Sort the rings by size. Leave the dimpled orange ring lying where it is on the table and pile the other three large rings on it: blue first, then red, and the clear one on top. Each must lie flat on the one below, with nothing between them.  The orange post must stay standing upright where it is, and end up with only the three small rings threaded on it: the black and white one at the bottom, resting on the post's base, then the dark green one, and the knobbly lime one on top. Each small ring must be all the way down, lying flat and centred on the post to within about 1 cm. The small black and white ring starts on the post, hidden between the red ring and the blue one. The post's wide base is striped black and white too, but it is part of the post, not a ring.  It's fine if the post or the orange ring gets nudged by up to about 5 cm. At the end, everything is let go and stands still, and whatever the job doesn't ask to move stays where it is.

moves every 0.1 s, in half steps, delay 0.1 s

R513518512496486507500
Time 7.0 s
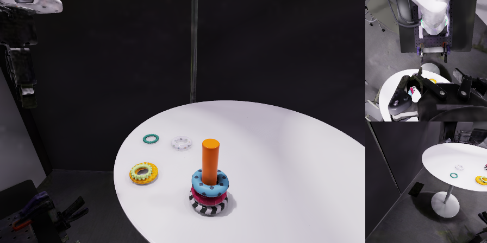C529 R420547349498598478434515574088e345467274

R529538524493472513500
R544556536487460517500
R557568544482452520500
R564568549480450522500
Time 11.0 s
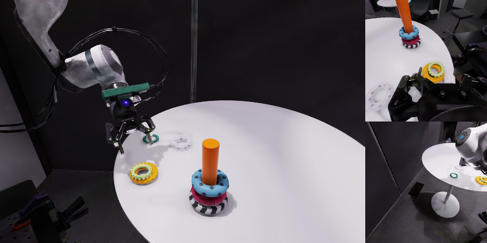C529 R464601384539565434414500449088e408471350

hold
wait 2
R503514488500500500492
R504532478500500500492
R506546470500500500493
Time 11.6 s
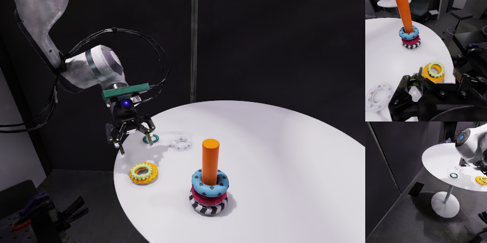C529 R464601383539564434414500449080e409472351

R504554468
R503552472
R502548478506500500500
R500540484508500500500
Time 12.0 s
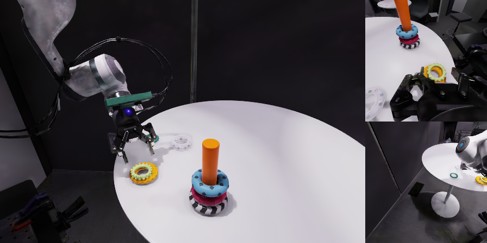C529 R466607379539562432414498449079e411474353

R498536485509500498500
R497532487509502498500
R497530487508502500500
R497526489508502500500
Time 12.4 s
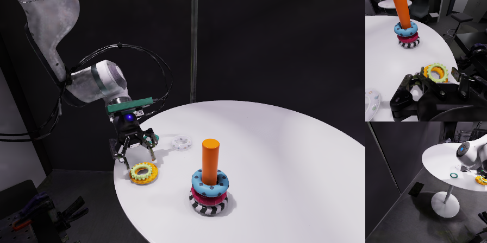C529 R467610377540561432415498448079e412475354

R496528491508502500500
R496528491510502501500
R496526493510502501500
R496522493510502501500
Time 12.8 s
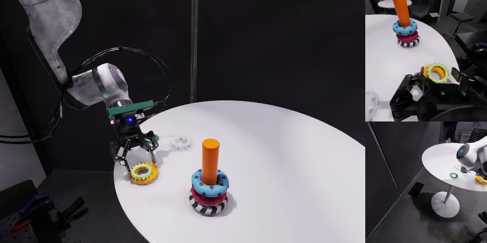C529 R467612377540562432415498448079e412476354

R493516494508502500500
R493514494508502500500
R493514496508502500500
R493514496508502500500
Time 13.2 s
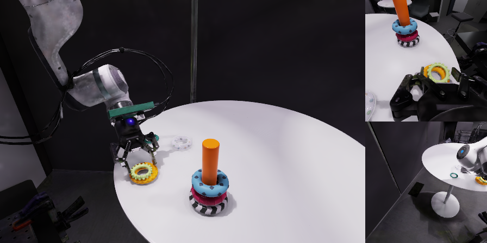C529 R467613377540562432415498448079e413476354

R493510494508502500500
R495506495
R497500497
R496494499
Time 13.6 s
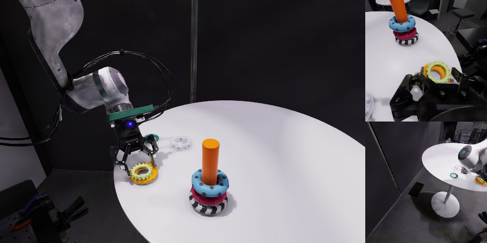C529 R467615376539564434414500449079e413476354

R496494501
R496494501
R498494501
R500496500
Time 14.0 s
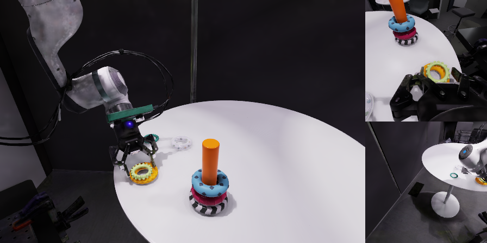C529 R466615376539565434414500449079e413476353

R500498500
hold
hold
hold
R500500500498500500460
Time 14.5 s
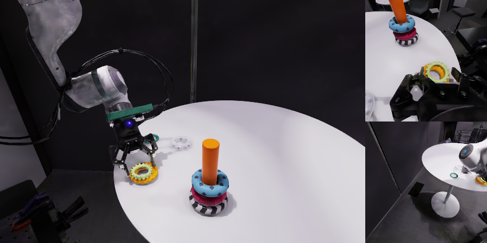C529 R466615376539565434414500449079e413475353

R500500500498500500460
R500500500498500500460
R500500500498500500460
R502486500498500500460
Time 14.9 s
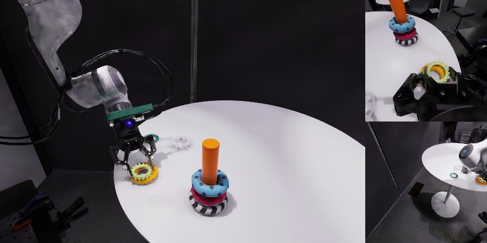C529 R466614376539565435414500449064e413475353

R506470501498500500460
R533464507498500500460
R561458512
R558466509
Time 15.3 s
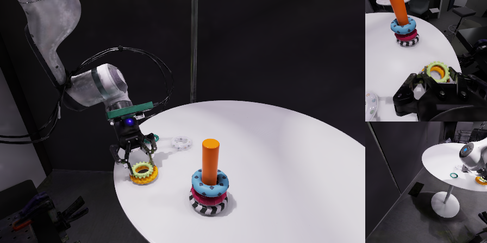C529 R469612377540565435414501449064e413475352

R574476511
R584484511
R595488516
R604498521493500502490
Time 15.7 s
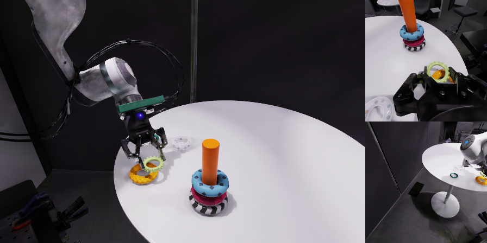C529 R479608378540566436414502449064e415475351

R608506522493500502490
R610514522493500502490
R610518522493500502490
R609522524493500502490
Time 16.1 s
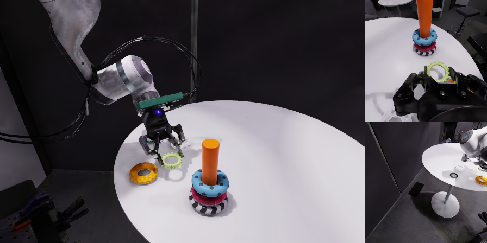C529 R493608380539566436414502449064e420479352

R609524524494498500490
R601528524492498500490
R590532521492498500490
R577532520493498502490
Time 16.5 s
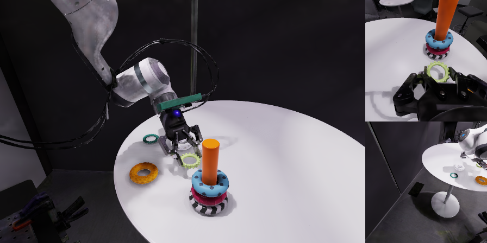C529 R506610382539566436414502449064e425486354

R566528517493498502490
R548520512493500502490
R536522511494500500490
R527524509494500500490
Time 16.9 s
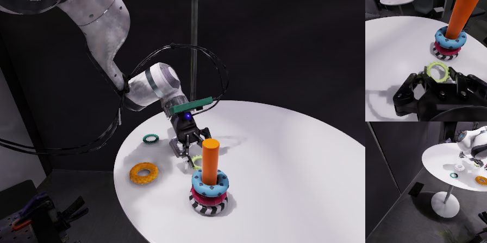C529 R513613383539566436414502449064e429491356

R521526507494498500490
R519526505494498500490
R519524505494498500490
R519524507494498500490
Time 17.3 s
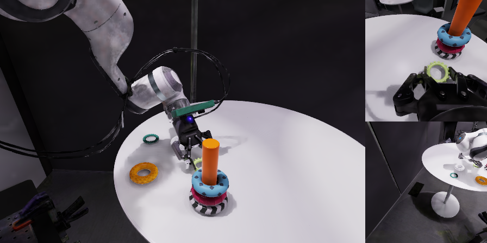C529 R514616383539566435414501449064e430494357

R517524506
R517520506
R517514506
R517508506
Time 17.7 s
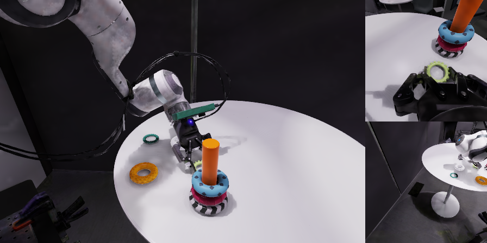C529 R514619383539566435414501449064e431496357

R517506506
R515504506
R511504505
R507504504
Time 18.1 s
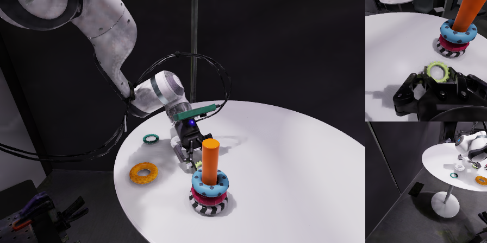C529 R515619384539565435414501449064e431497358

hold
hold
hold
hold
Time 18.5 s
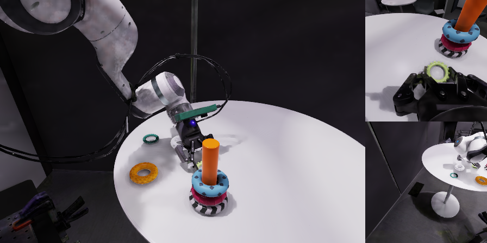C529 R516619385540564434414500448064e431498359

hold
R497500497
R497500497
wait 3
R497500497502502500516
R497500497502502500516
R489476493502502500516
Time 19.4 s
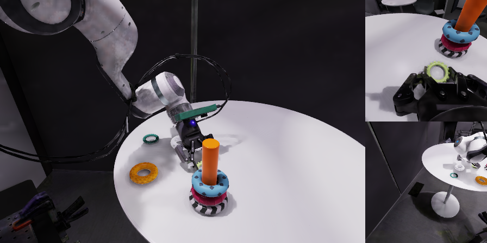C529 R516619384540564434414500448070e431498359

R482454489502502500510
R476442481507504487500
R470436474515506475500
R465438468522508462460
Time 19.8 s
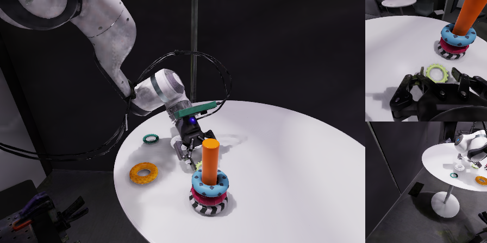C529 R515615383541563434413504451080e429494358

R463444466528506456460
R460452465532504455460
R458454462534504455470
R454458461536504458479
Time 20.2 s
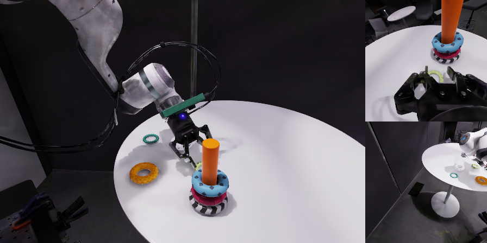C529 R513608379552560439415529456050e424484354

R454458463540504459488
R451460465542502459500
R451462465543502462500
R449464464546502464500
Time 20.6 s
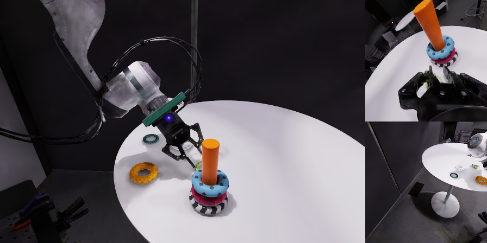C529 R509603374563557447423553465038e418475349

R447466464548502467500
R447470464549502469500
R447472464551500472500
R447476464553500472500
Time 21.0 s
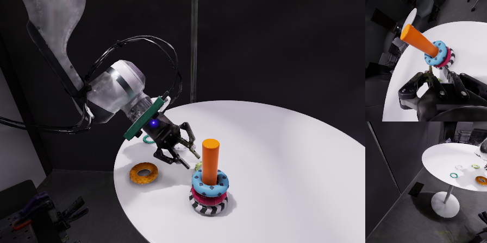C529 R504599369572555458434572480038e412468343

R447478464552500474500
R450486460553500479500
R457492460554500481500
R479506462547500485500
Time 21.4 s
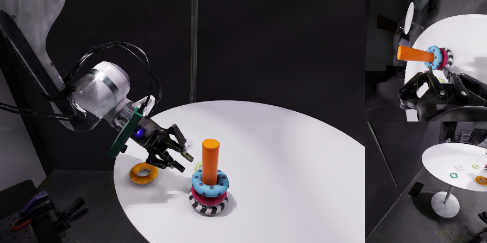C529 R500598364580552470445584499038e409464337

R498516467537498491500
R504518478526498496500
R510520486516498502500
R512522495511498505500
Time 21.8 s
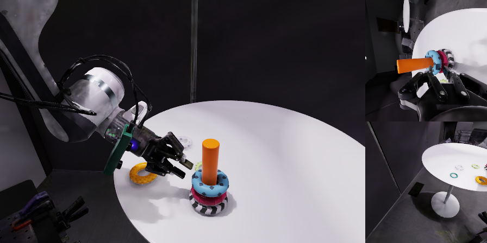C529 R501599359583550476451586510038e409462335

R513526497509498504500
R516528500507498504500
R518528503505498503500
R515528506505498505500
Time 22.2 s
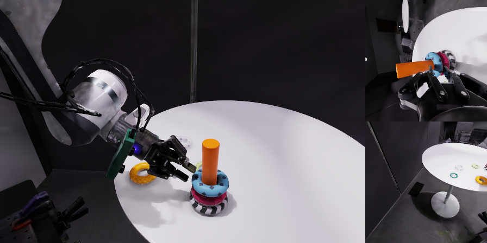C529 R503600357583550477451586512038e410463335

R517528506505496505500
R517526506507496506500
R515524504507496506500
R509522504507498506500
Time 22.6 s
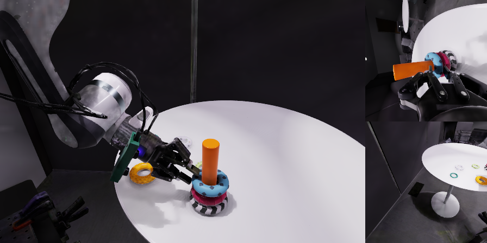C529 R506602357583551477451586511038e412464336

R505518505505498505500
R502516509505498503500
R502514509505498503500
R500514508505498503500
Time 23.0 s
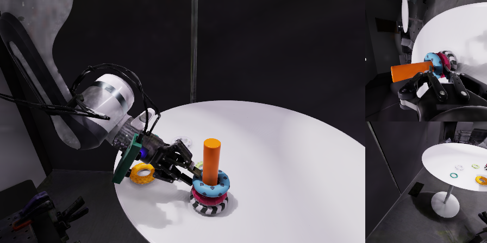C529 R506602357583551477450586512038e413465337

R500512506505498503500
R501510502
R502506500
R500502500
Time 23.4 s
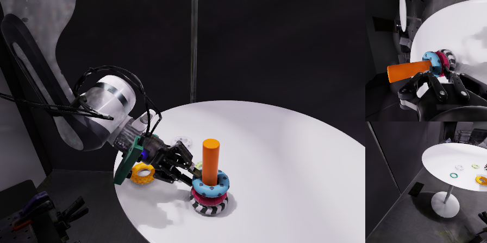C529 R506604358582553479449585513038e413465337

hold
hold
hold
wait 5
R498498501500500500463
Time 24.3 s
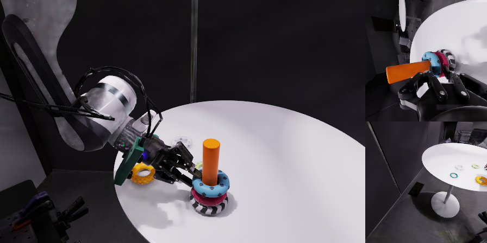C529 R506604358582553479449585513038e414466337

R498498501500498500463
R498498501500498500466
R498498501500500500472
R494466499500500500472
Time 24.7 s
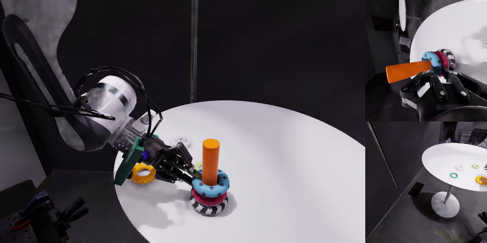C529 R506604358582553479449585513028e413465336

R489434495500500500472
R483398494
R475370485
R476354481
